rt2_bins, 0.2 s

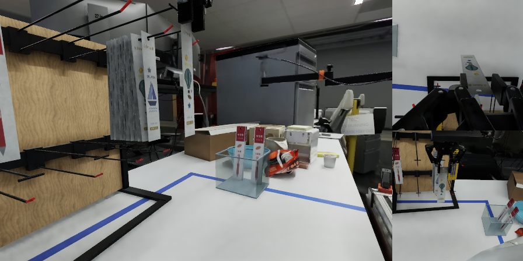R 367 131 395, -1 0 -100, -9 100 0, 33. Camera 191 398 267, 54 -83 -13, -84 -54 -2

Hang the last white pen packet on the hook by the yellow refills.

0 131 129 128 128 128 128 255
